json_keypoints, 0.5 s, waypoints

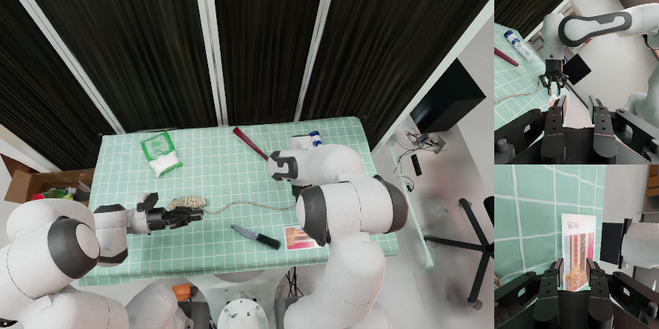R 337 -256 38, -75 -5 -66, -66 -4 75, 30. L 329 123 190, 6 -100 1, -64 -3 77, 30. Camera 51 -33 1179, 42 -2 -91, -4 -100 0
{"right": {"points": [426.3, -249.9, 117.7, 353.3, -254.6, 19.3, 320.0, -256.8, 57.0]}, "left": {"points": [322.2, 243.1, 189.5, 313.3, 122.5, 209.8, 345.2, 124.1, 171.1]}}

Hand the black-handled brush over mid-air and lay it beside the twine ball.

{"right": {"points": [449.4, -246.5, 175.4, 373.8, -251.8, 79.0, 341.5, -253.7, 117.5]}, "left": {"points": [322.2, 243.1, 189.5, 313.3, 122.5, 209.8, 345.3, 124.1, 171.0]}}
